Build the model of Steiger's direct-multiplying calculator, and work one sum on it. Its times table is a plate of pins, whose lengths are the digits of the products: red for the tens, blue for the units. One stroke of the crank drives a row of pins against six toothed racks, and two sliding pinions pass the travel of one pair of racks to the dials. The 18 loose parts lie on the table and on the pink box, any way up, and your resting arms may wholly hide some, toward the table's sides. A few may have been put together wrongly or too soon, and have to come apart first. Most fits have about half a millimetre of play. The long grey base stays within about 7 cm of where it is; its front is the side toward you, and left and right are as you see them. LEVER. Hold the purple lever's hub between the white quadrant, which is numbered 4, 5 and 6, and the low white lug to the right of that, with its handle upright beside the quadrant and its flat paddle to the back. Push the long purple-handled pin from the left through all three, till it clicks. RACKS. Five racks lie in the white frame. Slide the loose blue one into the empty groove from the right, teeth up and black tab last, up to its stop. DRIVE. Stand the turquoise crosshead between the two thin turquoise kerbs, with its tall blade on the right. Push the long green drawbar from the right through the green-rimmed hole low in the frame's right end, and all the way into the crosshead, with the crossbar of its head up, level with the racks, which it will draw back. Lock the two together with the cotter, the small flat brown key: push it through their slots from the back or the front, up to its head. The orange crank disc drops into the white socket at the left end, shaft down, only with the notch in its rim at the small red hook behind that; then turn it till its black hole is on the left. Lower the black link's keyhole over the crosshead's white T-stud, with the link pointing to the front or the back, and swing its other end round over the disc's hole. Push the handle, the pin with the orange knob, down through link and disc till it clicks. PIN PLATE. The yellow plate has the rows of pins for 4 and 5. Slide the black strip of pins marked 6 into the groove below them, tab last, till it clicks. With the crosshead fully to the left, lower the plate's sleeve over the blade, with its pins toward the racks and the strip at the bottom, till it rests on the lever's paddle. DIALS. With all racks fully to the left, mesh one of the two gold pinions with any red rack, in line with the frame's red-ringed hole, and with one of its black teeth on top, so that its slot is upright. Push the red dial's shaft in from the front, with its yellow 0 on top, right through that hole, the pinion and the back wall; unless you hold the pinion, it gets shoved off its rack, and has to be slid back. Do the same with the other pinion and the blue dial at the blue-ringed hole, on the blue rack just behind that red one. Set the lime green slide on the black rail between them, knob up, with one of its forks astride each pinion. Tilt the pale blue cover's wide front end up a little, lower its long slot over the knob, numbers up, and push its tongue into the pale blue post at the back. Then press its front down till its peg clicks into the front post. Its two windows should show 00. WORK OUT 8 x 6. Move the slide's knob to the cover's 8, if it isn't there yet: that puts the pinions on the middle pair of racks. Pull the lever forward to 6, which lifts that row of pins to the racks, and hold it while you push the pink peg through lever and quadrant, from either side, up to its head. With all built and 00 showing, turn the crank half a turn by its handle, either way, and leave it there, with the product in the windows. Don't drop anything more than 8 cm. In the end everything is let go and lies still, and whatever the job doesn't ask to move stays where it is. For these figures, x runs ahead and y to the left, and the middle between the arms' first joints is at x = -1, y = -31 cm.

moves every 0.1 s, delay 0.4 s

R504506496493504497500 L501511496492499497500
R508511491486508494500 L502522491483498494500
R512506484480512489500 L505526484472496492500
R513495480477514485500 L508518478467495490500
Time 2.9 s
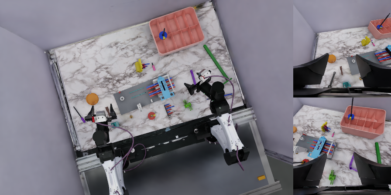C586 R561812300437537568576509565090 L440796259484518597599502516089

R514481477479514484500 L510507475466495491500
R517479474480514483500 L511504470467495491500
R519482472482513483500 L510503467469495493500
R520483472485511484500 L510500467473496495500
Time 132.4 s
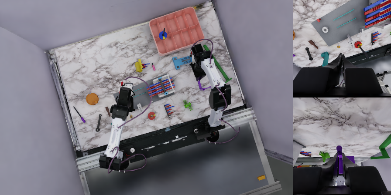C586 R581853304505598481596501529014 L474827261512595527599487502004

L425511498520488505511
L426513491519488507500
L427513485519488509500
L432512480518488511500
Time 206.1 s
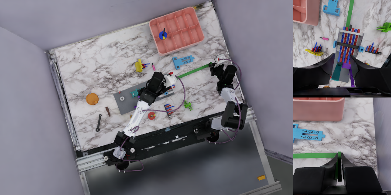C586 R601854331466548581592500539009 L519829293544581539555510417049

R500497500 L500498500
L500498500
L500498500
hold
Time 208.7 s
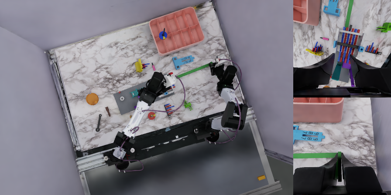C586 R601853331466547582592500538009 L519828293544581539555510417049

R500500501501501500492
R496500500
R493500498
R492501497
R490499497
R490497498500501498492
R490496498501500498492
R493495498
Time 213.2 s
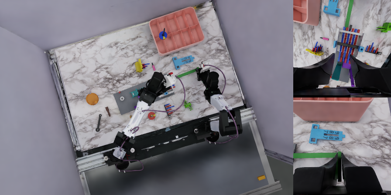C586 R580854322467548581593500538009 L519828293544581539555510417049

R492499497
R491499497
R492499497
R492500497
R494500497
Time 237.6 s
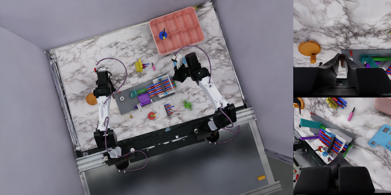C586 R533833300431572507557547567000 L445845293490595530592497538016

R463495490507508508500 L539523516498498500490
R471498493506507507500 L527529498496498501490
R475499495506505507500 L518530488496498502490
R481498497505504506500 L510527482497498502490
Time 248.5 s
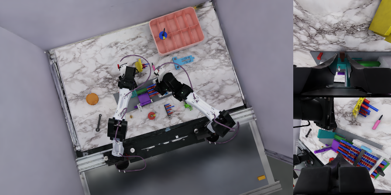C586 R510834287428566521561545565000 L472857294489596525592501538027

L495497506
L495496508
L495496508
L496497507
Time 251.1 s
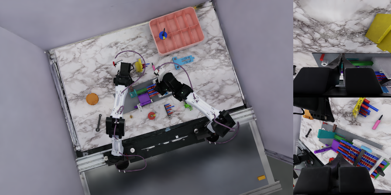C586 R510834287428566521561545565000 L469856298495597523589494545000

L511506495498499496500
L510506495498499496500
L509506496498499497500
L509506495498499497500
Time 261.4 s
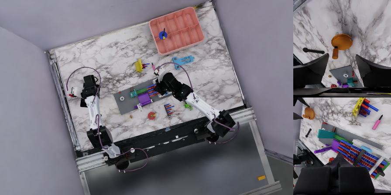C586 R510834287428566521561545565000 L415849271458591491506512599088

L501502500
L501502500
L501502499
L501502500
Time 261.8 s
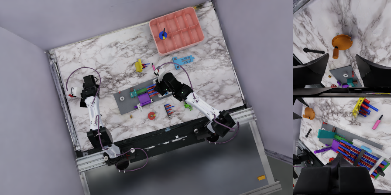C586 R510834287428566521561545565000 L415848271458590492506512599088

L501502499
L501502500
L498505502
L495509504501501500500
L492516504
L489523503
L488527501499501500500
L488529501
L490529500497502500500
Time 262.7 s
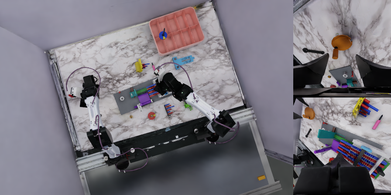C586 R510834287428566521561545565000 L415849271458590492505511599088

L492527498497503500500
L494522498497503500500
L495518497497502499500
L497514498497502499500
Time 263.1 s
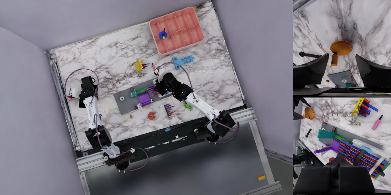C586 R510834287428566521561545565000 L411855271458590492503510599088

L498512499497502499500
L500511499497503499500
L500510499496503499500
L500510498496503499500
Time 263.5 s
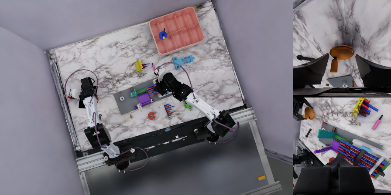C586 R510834287428566521561545565000 L409859270458590492503510599088

L500510498496502499500
L500508499497502499500
L500503500
hold
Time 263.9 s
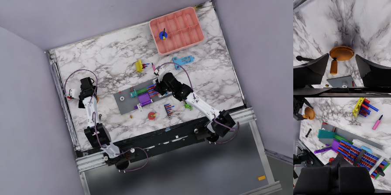C586 R510834287428566521561545565000 L409859270458590492504511599088

L499498502
L499497502
L499498502
L499498502
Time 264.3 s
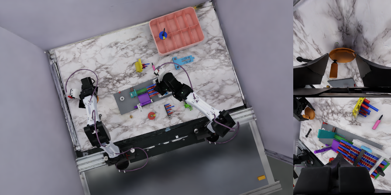C586 R510834287428566521561545565000 L410862269459590489505514599088

L499498502
L500498502
L500498502
L499498502
L500498502501500501460
L499498502501500501460
L499498502501500501460
L500498501501500501460
L500498501501500501460
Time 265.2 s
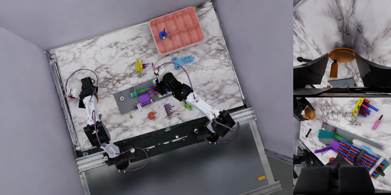C586 R510834287428566521561545565000 L409862269458590489506514599082

L499492501
L500487501
L500477501
L500468500
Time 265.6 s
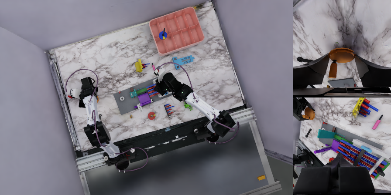C586 R510834287428566521561545565000 L409862269458590489506514599082

L501467497
L502469494
L503477491
L503483491
L503488492
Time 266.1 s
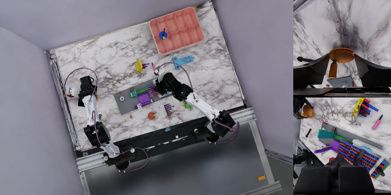C586 R510834287428566521561545565000 L409858272458590491506512599082

L502489493
L502489494
L501490496
L501492497
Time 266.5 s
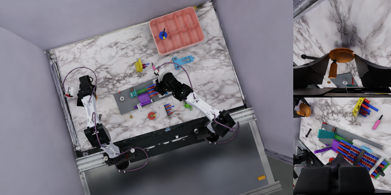C586 R510834287428566521561545565000 L409854271458590491506512599082

L501497499
L500500500
L500502501
L500502501
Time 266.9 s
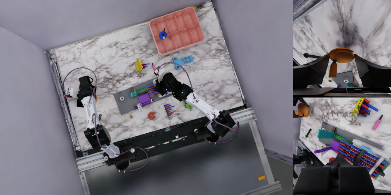C586 R510834287428566521561545565000 L409852270458590491506513599082

L500502501
L500502501
L500502501
L500502501
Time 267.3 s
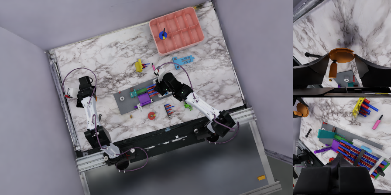C586 R510834287428566521561545565000 L409851270457590491506513599082

L500502501
L500502500
L500502500
R498496500501502498500 L500502500
R496493500502503496500 L501502500
R484481499506505495500 L501502500
R473469500510508495500 L502502500500499499490
R454468492515509497500 L510503502501499496490
R444475485519511498500 L520504505502500493490
R440487472519512499500 L538504508504500488490
R439493468519513502500 L555505510506500483490
R442493466518513507500 L573503510506501479490
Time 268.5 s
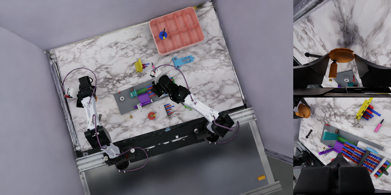C586 R501827283429566526561539569000 L409851270457590491506513599082

R444491467518513511500 L584502506506502476490
R452498470515512513500 L585499498504501475490
R457504472513510514500 L582496493503500475490
R468514480510509513500 L572493490502499477490
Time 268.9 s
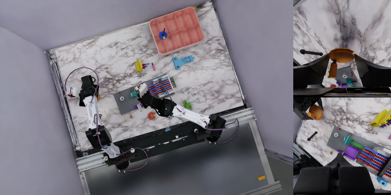C586 R485828268431564534562527574000 L417852273464593494507509599082

R478524487507509511500 L566493488500499479490
R489532493505508507500 L557496487499499482490
R495534497504508505500 L552498488499500484490
R498528498504507504500 L539505488499500487490
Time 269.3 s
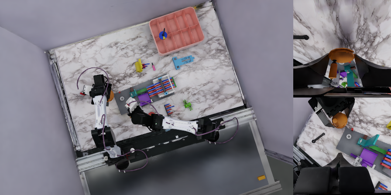C586 R469833251427553543561522576000 L441852276484599501513501599082

R499522498503506505500 L529511489499499490490
R501516499503505504500 L518512490499499493490
R502513501502505502500 L513512492499499494490
R502507503502505502500 L511507495500499495490
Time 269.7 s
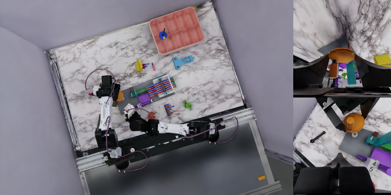C586 R467845247427551546562520575000 L454851274495600501515500599082

R502503504502505502500 L510505495500499495490
R502501505502504502500 L510504495500499496490
R503502505502504501500 L510504494500499496490
R503502505502504501500 L510503494500499496490
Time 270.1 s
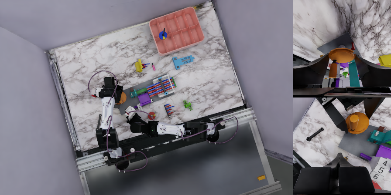C586 R467850245427550547562520575000 L456854273497600499515502599082

R503502505502504501500 L510502494500499495490
R503502504501504500500 L509500496500500496490
R502501503 L507497499501500497490
L504496501
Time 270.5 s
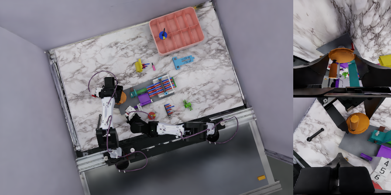C586 R467850245427549547563521575000 L456855273497600499514501599082

L502498500
hold
L499502499
L499502499
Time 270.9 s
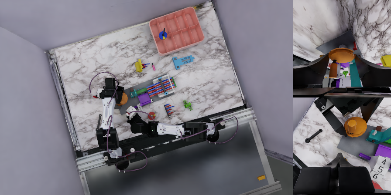C586 R468850246428548551565520573000 L459855271501600499514501599082

hold
hold
hold
hold
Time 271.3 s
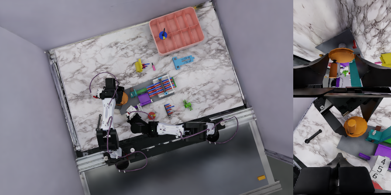C586 R468850246429548551565520573000 L459855271501600500514500599082

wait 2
L499503500
L499504501500501501490
L499507501
R498499500 L500510502
R498499500 L500511500
R498498499 L500511500
R498498499 L500510499
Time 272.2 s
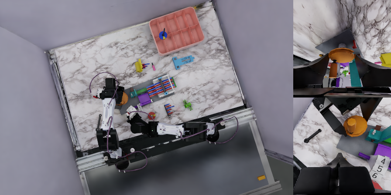C586 R468850246429548551566520573000 L459855272501600500514500599082

R498497500 L500508500
R498498500 L500507500
R498498500 L500506500
L500506500
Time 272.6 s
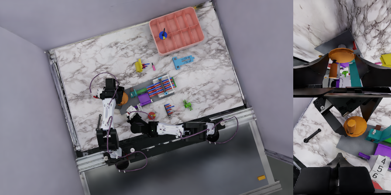C586 R468851246429549551566519573000 L459856272501600501514499599082

L500506499
L500506499
L500506499
L500505499
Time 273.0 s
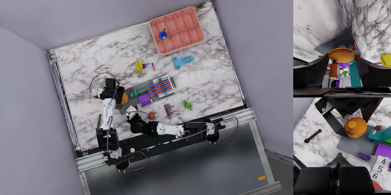C586 R468850246429548551566520573000 L459857272501600501514499599082

L500503500
hold
hold
hold
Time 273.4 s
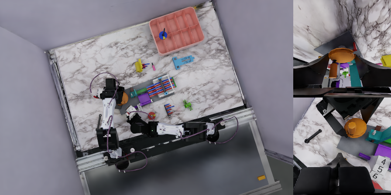C586 R468850246429548551565520573000 L459858272501600500514500599082

hold
L500503501
L501507503
L501509501
L501511500
L501507500
L501503500
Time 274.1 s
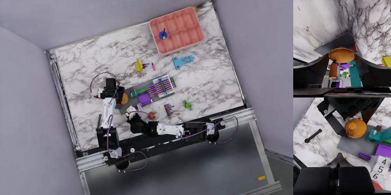C586 R468850246429548551565520573000 L459859272501600500515500599082

L501502500
L501502500
L501502500
L501502500
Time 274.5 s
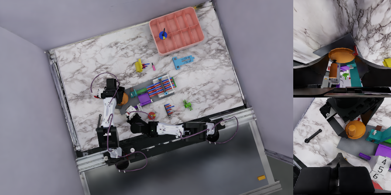C586 R468850246429548551565520573000 L459861272500600499515500599082

L501502500
L501502500
L500502500
L500502500
L500502500
L500502500
L500502500
L500501499499501500490
L499499498499502501490
L499499498499508501490
L500499498499514501490
L500499498499521501490
L499499498499525501490
L499499499499529501490
L499499500498531502490
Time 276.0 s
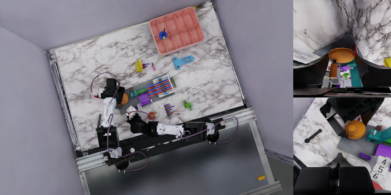C586 R468850246429548551565520573000 L459861272500600500518500598082

L499499500498533502490
L499499500498534502490
L499499499498534502490
L499499499498533501490
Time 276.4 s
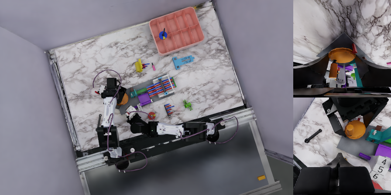C586 R468850246429548551565520573000 L459861272500600502541498591082

L499499499498533501490
L499499500497533501490
L499499500497533502490
L499499500497533502490
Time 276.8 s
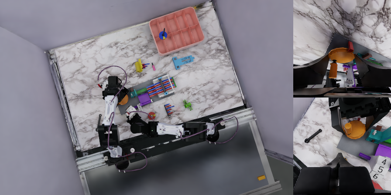C586 R468850246429548551565520573000 L459861272499600502567499574082

L499499499498533501490
L499499499498533501490
L499499500498532501490
L499499500498532501490
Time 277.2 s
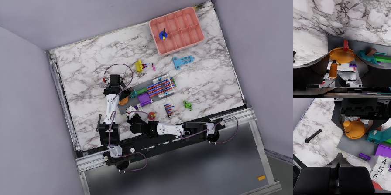C586 R468850246429548551565520573000 L459861272499600502586500551082

L499499500498529501490
L499500500498527501490
L499500500498523501490
L499500500498521501490
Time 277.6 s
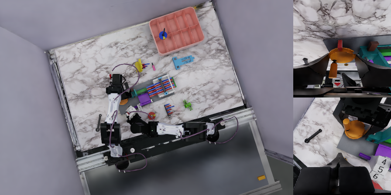C586 R468850246429548551565520573000 L460861272499600503596500527082

L499500500497517501490
L499499500497514501490
L499499500497510501490
L500499499498507501490
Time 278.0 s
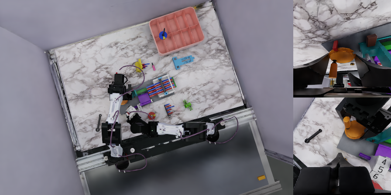C586 R468850246429548551565520573000 L460861272499600504600501503082

L500499500498504500490
L499499499498503500490
L499499500
L499499500
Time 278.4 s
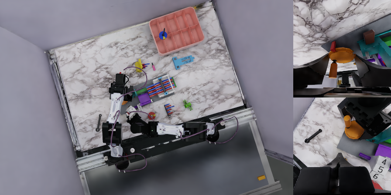C586 R468850246429548551565520573000 L460861272499600503599501490082

L500500500499500500514
L500500500500499500508
L500500499501499500508
hold
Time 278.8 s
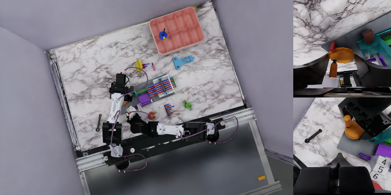C586 R468850246429548551565520573000 L460861272499600503599502487082

L500493500
L500489500
L500482500
L500475500
